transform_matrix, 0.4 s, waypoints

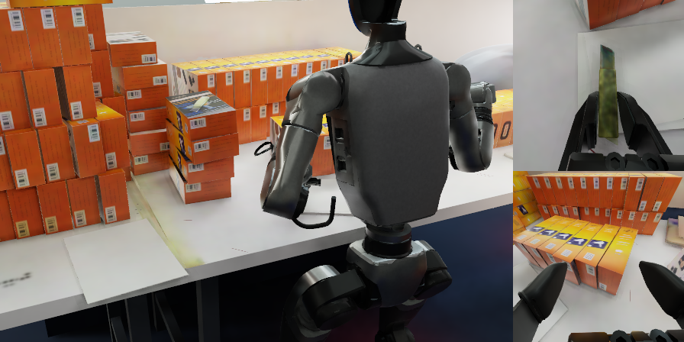R 229 -285 185, 90 33 -28, 33 -94 -6, 82. L 169 70 44, 58 -39 -72, -53 -85 3, 21. Camera -752 578 538, 84 -37 -40, -40 -92 0
right matrix: 0.280 0.330 0.901 0.229 0.041 -0.942 0.333 -0.285 0.959 -0.056 -0.278 0.185; gripper: 0.082
left matrix: 0.620 -0.533 0.576 0.169 -0.367 -0.845 -0.389 0.070 0.694 0.030 -0.720 0.044; gripper: 0.021

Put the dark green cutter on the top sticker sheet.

right matrix: 0.279 0.333 0.901 0.229 0.041 -0.941 0.335 -0.285 0.959 -0.056 -0.276 0.185
left matrix: 0.534 -0.678 0.505 0.170 -0.474 -0.735 -0.484 0.015 0.700 0.019 -0.714 0.046; gripper: 0.000
